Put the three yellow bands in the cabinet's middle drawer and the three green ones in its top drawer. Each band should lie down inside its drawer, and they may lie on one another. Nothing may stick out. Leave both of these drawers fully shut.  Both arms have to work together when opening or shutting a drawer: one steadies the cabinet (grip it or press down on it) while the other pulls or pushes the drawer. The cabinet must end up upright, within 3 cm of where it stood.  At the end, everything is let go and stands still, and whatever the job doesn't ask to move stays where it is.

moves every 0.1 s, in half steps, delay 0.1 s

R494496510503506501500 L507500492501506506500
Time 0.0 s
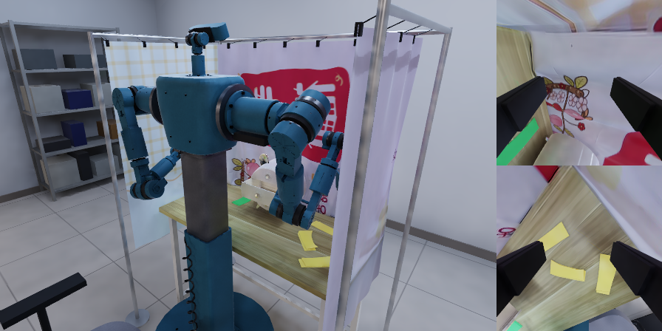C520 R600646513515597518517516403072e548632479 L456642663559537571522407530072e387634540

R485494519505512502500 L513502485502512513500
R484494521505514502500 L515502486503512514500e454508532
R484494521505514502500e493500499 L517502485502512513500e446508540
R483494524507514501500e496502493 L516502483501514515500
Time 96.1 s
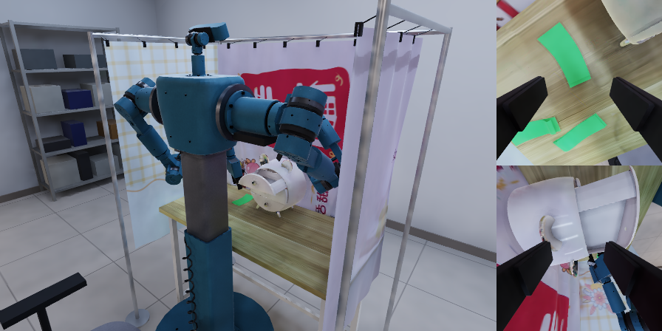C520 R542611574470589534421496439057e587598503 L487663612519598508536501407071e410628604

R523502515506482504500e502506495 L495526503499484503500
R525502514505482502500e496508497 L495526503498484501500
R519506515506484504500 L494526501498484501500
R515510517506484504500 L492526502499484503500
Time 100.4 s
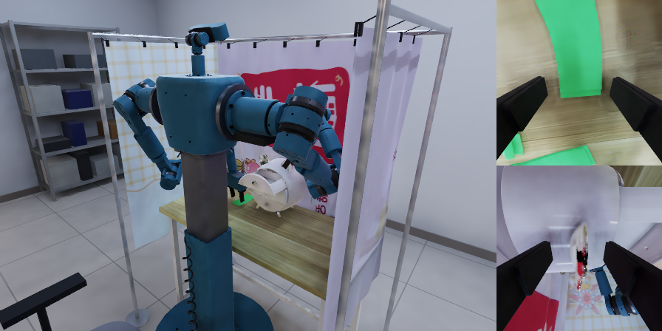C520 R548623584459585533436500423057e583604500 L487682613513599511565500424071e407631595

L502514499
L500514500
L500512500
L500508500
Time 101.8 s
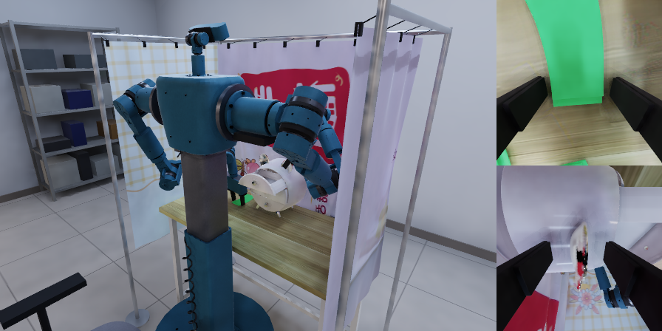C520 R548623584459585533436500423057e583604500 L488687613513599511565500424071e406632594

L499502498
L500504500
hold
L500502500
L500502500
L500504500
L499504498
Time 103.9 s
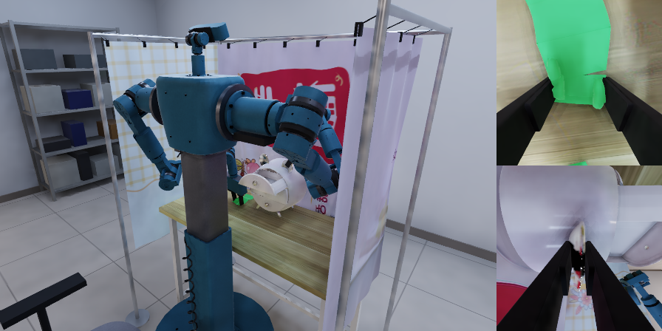C520 R548623584459585533436500423012e583604500 L488687613513598512565501424049e406632594

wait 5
L499476498500500500505
L496452496
L499434485492514493500
L504420476485526487500
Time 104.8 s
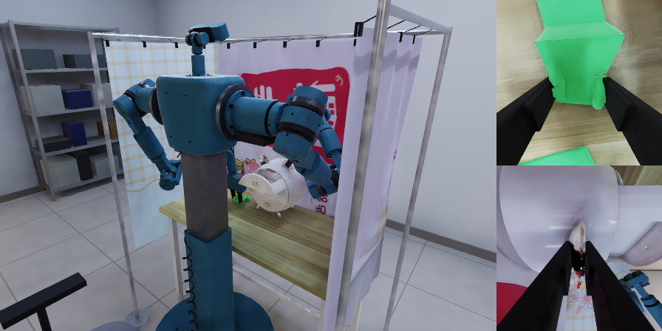C520 R548623584459585533436500423012e583604500 L486683612512599512565501424049e406632594

L502416477484528486500
L502414477484528486500
L504422482487530488500
L508432489490532489500
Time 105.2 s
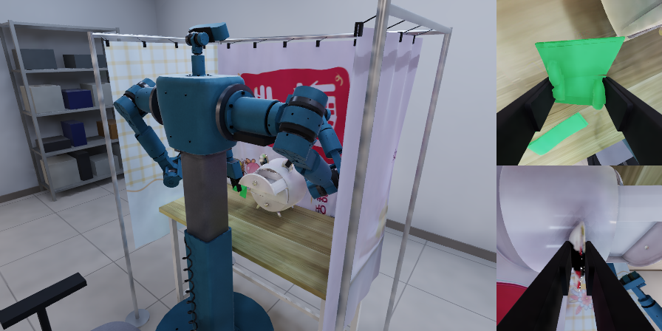C520 R548623584459585533436500423012e583604500 L487665606523597495546485413049e407630599

L509448496499532494500
L509464500505534497500
L508468503508536498500
L509468504508534498500
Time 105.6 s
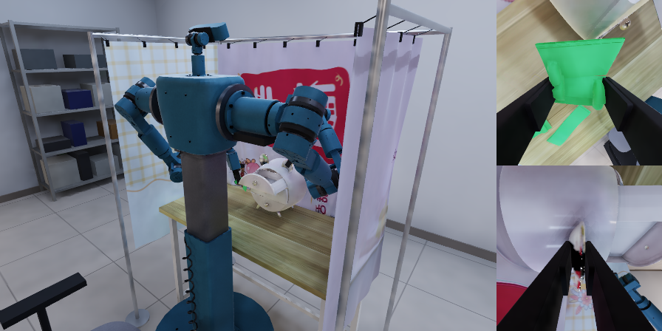C520 R548623584459585533436500423012e583604500 L489653604525596486518482403049e412626608

L507468501508534498500
L506468499508536498500
L502458495505536497500
L497450490508536498500
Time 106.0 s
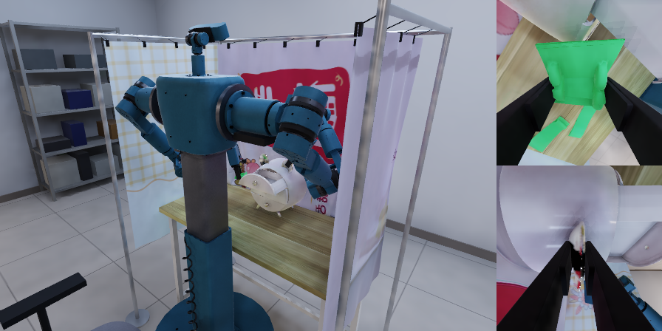C520 R548623584459585533436500423012e583604500 L490646604522596485490487401049e417620614

L497446481508536498500e537478511
L495444476508534498500e538478505
L506450472507534496500
L521452474509536496500
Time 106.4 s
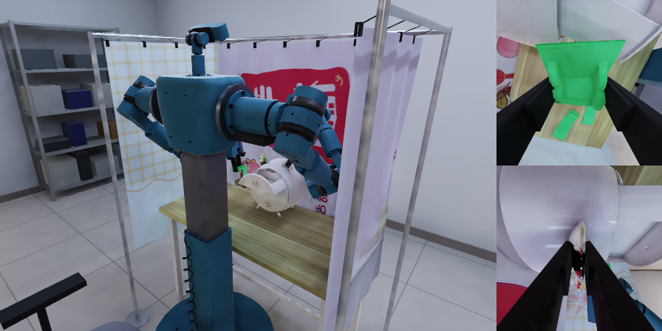C520 R548623584459585533436500423012e583604500 L489634600519597485464493407049e424615617

L529454472510536497500
L535456471508536498500
L531478478504522500500
L524498481502508499500
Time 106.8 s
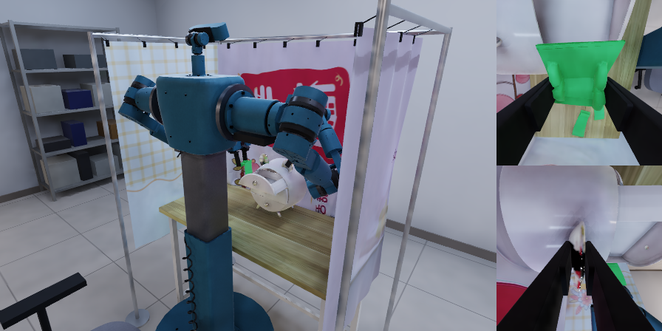C520 R548623584459585533436500423012e583604500 L495625594517598486441499419049e435607619

L521504483502506499500
L521504483503506501500e512482510
L519508484e508484512
L517514489
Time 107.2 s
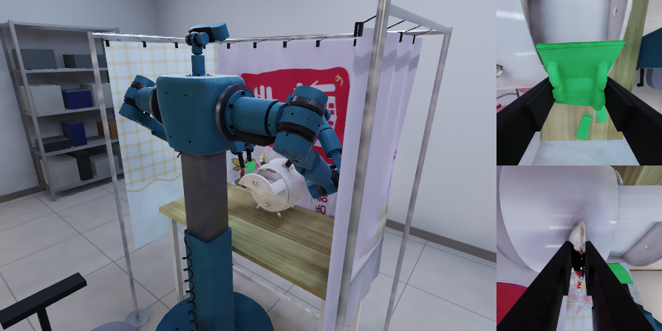C520 R548623584459585533436500423012e583604500 L499626590516598486437499423049e438604618

L518514487
L517514485
L517514485501500502500e507488505
L517514485e509484509
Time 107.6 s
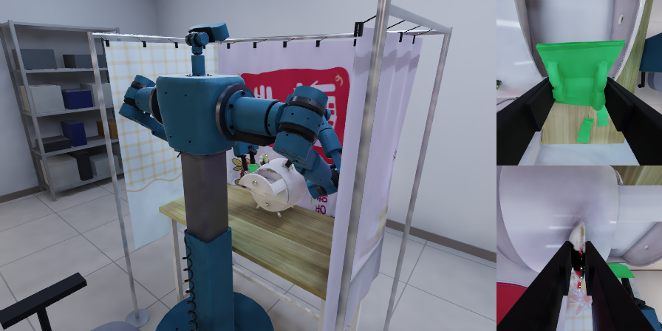C520 R548623584459585533436500423012e583604500 L503629587516598487437500422049e440604618

L516514487
L515514486503500501500
L517512485
L519512484e512484505
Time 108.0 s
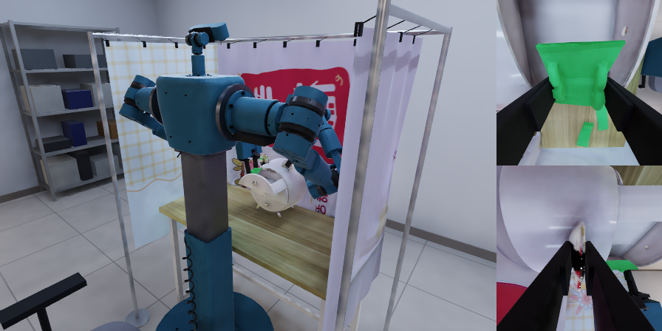C520 R548623584459585533436500423012e583604500 L507632584515598488437500422049e442602618

L519512484e511482508
L518508487
L519506484
L521506483
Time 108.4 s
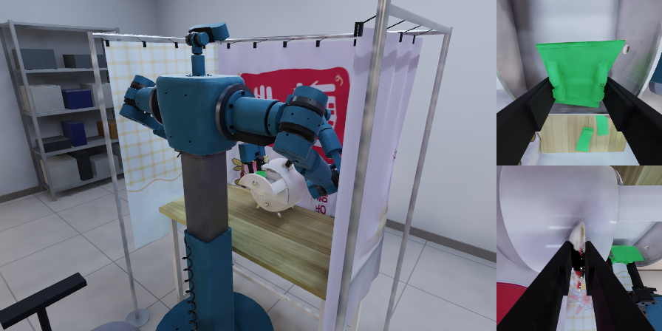C520 R548623584459585533436500423012e583604500 L511635580514598488437500422049e444600617

L520506481e517480503
L518508482e517476507
L518506487501500502500
L512502492
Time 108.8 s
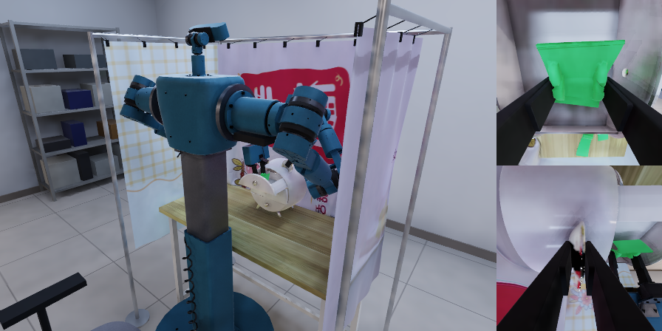C520 R548623584459585533436500423012e583604500 L516636576514598488437500422049e447597617

L511502490
L513506487e512482505
L513506487e513476509
L512504492
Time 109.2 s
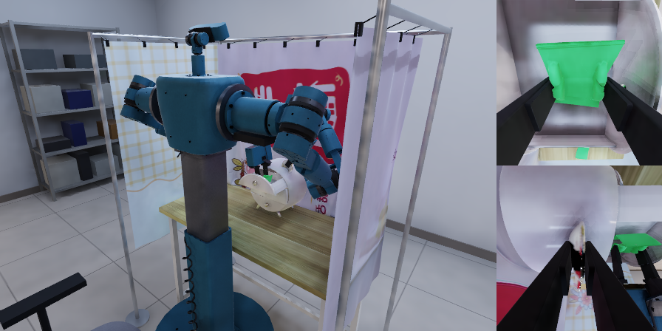C520 R548623584459585533436500423012e583604500 L518637573514598488437499422049e450595616

L506502495
L507502492
L509502491e510480506
L510502493e510476511
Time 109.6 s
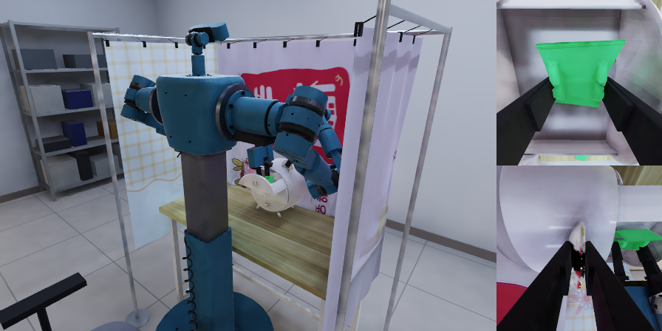C520 R548623584459585533436500423012e583604500 L520638572514598488437499422049e451593616

L510502497
L506502495
L505502493
L506502495e510480506
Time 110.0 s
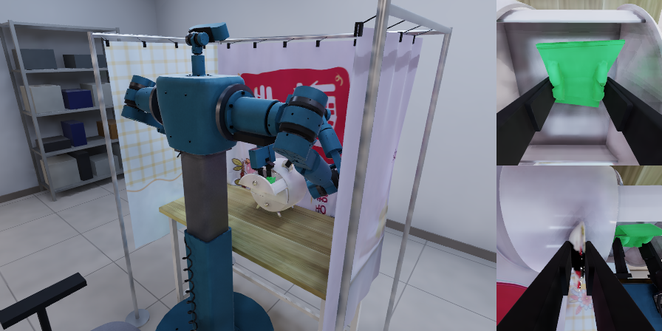C520 R548623584459585533436500423012e583604500 L522638571514598488437499422049e452590617

L504502496e508476512
L504502500
L505502497
L504502496
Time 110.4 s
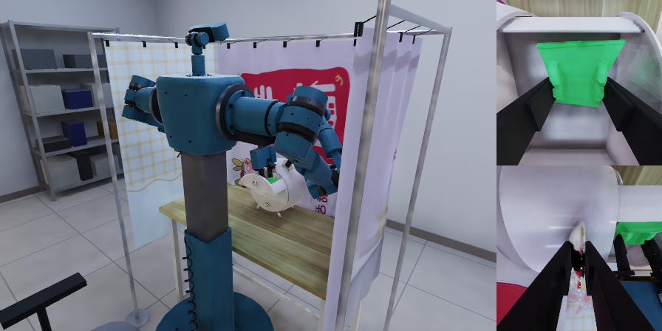C520 R548623584459585533436500423012e583604500 L523639570514598488437499422049e454587618

L503500496e507482505
L503500496e509478509
L504502500
L504502498
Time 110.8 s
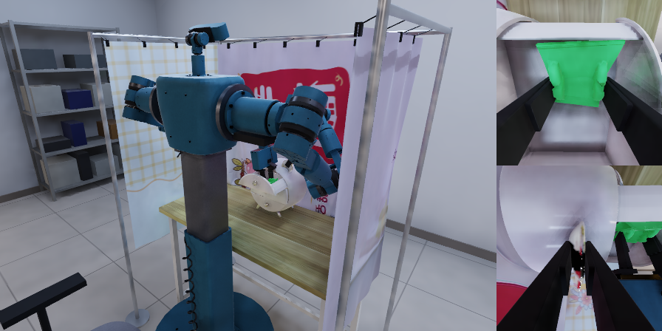C520 R548623584459585533436500423012e583604500 L524639569514598488437499422049e455585619

L503500496
L503500496503500501500e506482504
L503502496e507480505
L504500500
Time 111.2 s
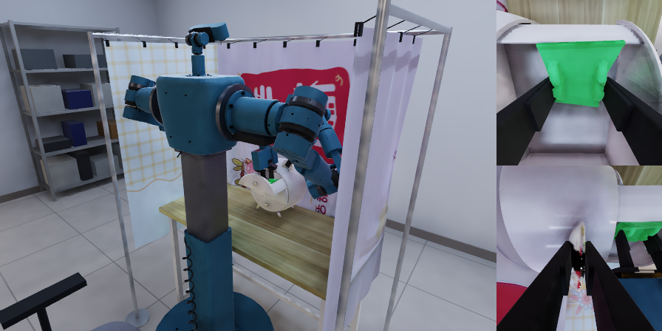C520 R548623584459585533436500423012e583604500 L525639568514598489437500422049e456583619

L504500498
L503502496
hold
Le502486508
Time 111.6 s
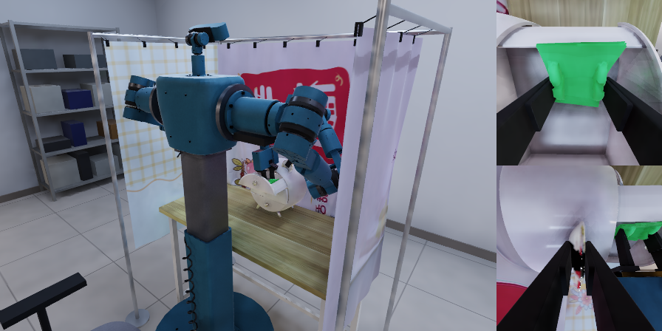C520 R548623584459585533436500423012e583604500 L525639568514599489437500422049e456582619

Le502486508
hold
hold
hold
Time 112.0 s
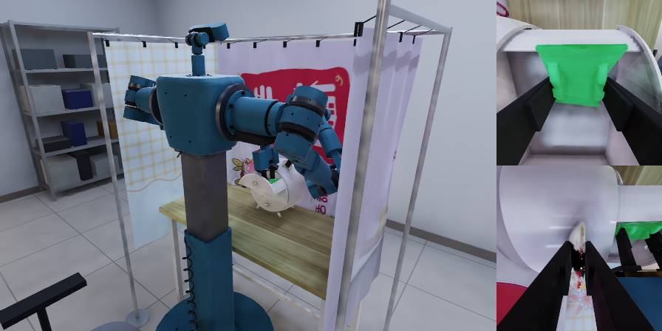C520 R548623584459585533436500423012e583604500 L526639568514598489437500422049e457580619

hold
L490500507
L483500515
L489500510
L489500510
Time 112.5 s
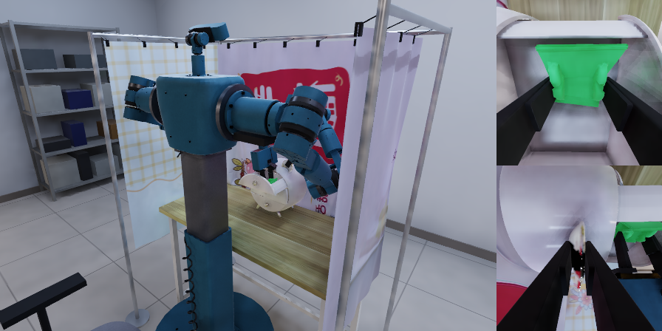C520 R548623584459585533436500423012e583604500 L524639569514598489437500422049e455580622

L486500512
L486500512e488488521
L487500511e488486521
L492500511
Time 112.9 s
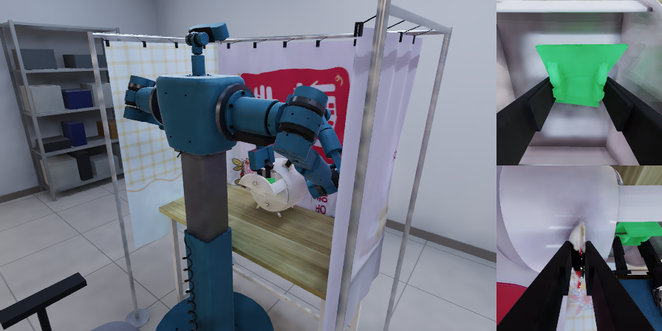C520 R548623584459585533436500423012e583604500 L521640571513599489437500422049e453580624

L491500509
L491500509
L490500507
L492500506
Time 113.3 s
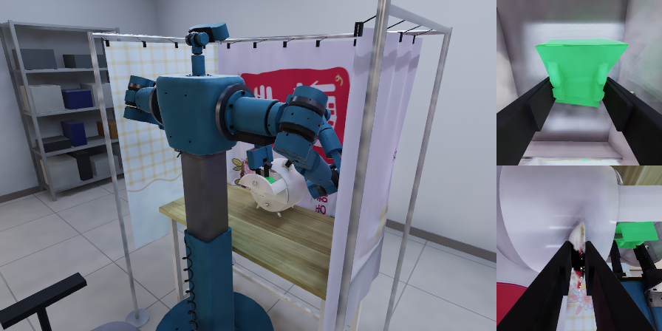C520 R548623584459585533436500423012e583604500 L519639573514598489437500422049e451580626

L492500506
L492500506
L494500505e495490512
L496502504e496488511
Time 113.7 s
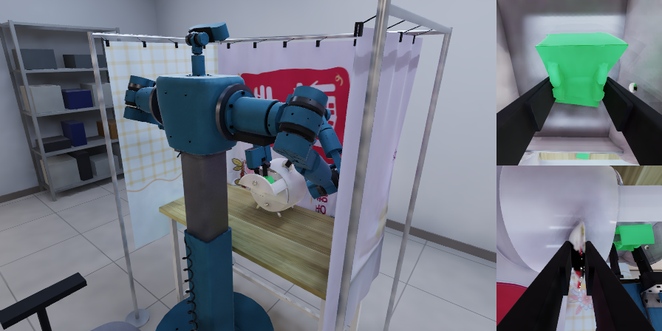C520 R548623584459585533436500423012e583604500 L517639575514598489437500422049e450580628

L498500505
L497500504
L495500503
L495500503
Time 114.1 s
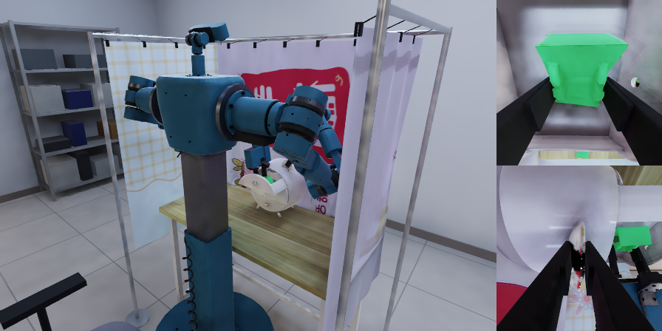C520 R548623584459585533436500423012e583604500 L516640576514598489437500422049e449579630

L497500504
L497500504
L496500502
L495500503
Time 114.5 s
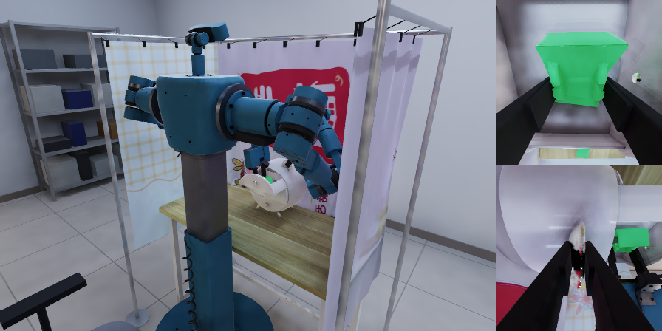C520 R548623584459585533436500423012e583604500 L516640576514598489437500422049e448579630

L495500503
L497500504
L497500504
L496500502
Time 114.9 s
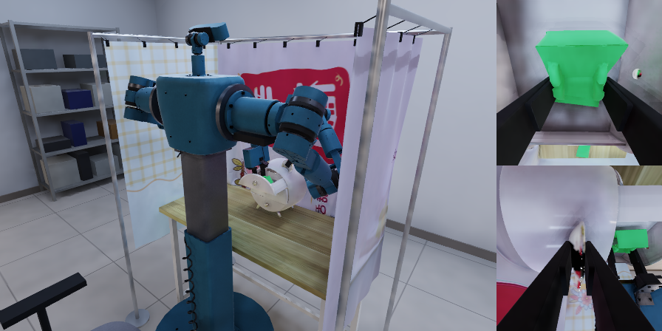C520 R548623584459585533436500423012e583604500 L515639577514598489437500422049e448579631

L496500502
Le497490508
Le499490507
hold
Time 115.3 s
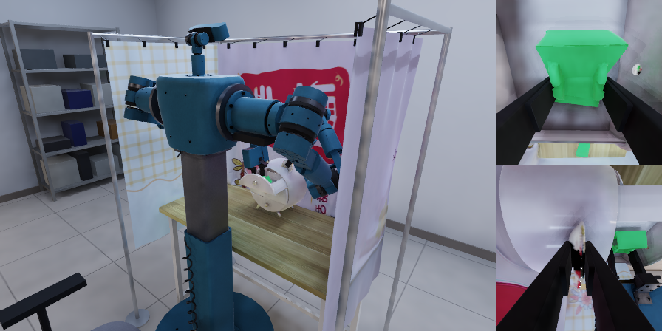C520 R548623584459585533436500423012e583604500 L514640577514598489437500422049e447579632

hold
hold
L497502504506500508500
L494502505512500514500
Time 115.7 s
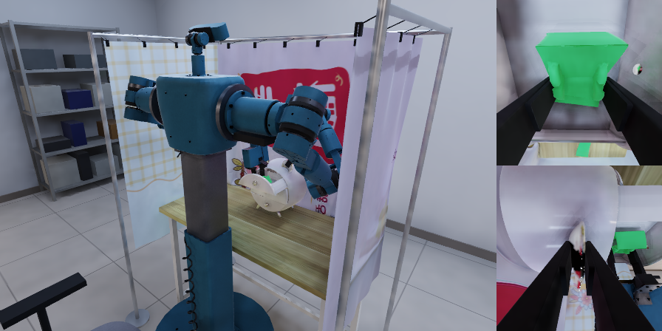C520 R548623584459585533436500423012e583604500 L514640577512599490437500422049e448578631

L499500503506500508500
L498500501506500508500
L496502504511500513500
L497500504511502513500
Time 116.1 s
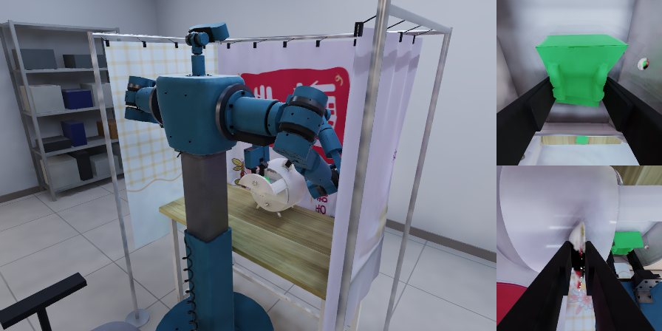C520 R548623584459585533436500423012e583604500 L513640578504600497437500422049e453574628

L496500502510502511500
L498500501507500510500
L496500502507500510500
L497502504510500511500
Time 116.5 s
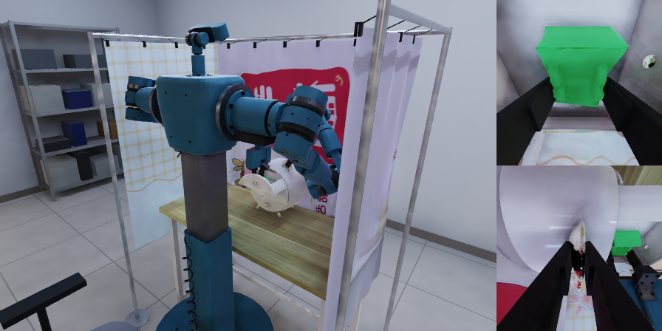C520 R548623584459585533436500423012e583604500 L512640579496600502437500422049e458571624

L497502504510500511500
L496500502510500511500e523476479
L496500502508500512500e522474478
L499500503505500506500
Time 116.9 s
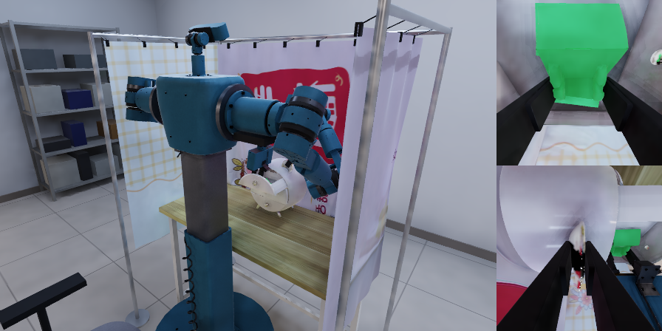C520 R548623584459585533436500423012e583604500 L511641580486599510437500422049e463567618

L499500503505500506500
L496500504507500510500
L499500503505500506500
hold
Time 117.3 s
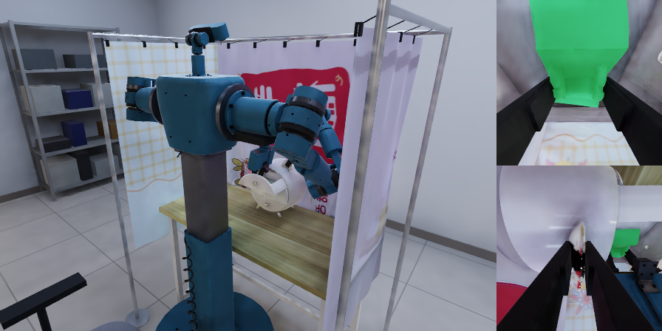C520 R548623584459585533436500423012e583604500 L511641580481597515437499422049e466565614

hold
hold
hold
L500500500500502500514
L500500500500500500513
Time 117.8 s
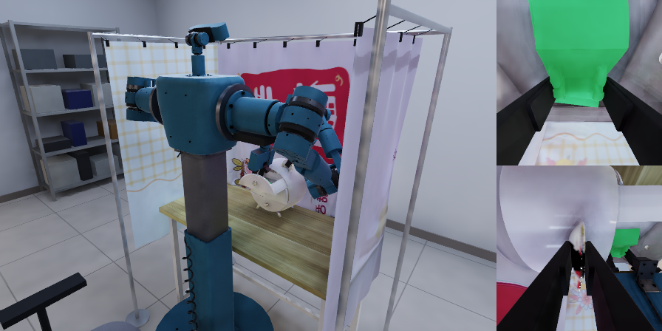C520 R548623584459585533436500423012e583604500 L511641580480597515437499422052e467565614

L500500500502500499505
hold
hold
hold
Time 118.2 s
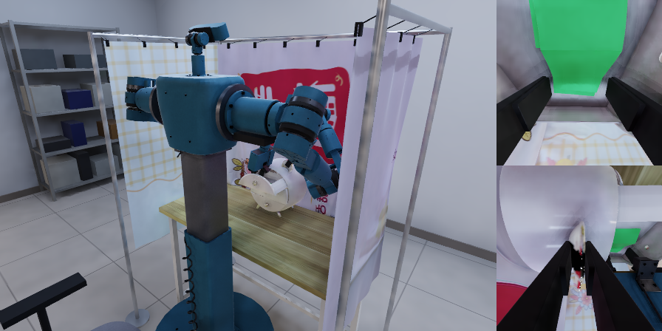C520 R548623584459585533436500423012e583604500 L511641580480597516437500422061e466564614

L500472500500500496500
L500442500498500492500
L499416503497500486500
L496398506497500481500
L474402524498502479500
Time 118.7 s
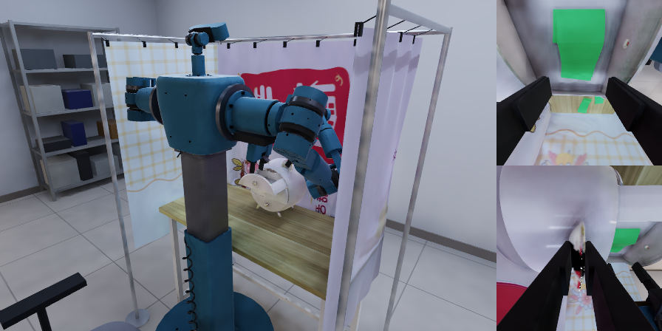C520 R548623584459585533436500423012e583604500 L510627580488598514437504422061e464559620

L452414538499502480500
L442418545497500481500
L441420547497500481500
L441422547497500481500
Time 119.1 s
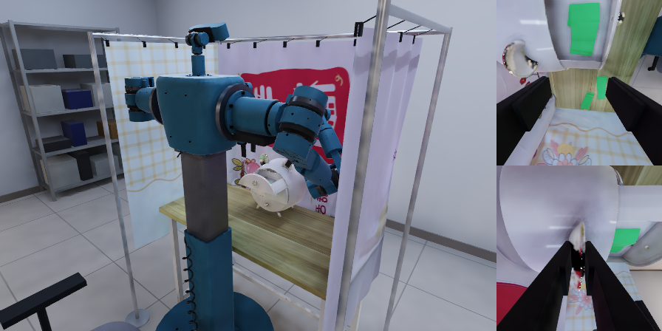C520 R548623584459585533436500423012e583604500 L500608588503599513438512423061e454551634

L443422547497500481500
L467454528499500489500
L494488510e494514505
Le503520496
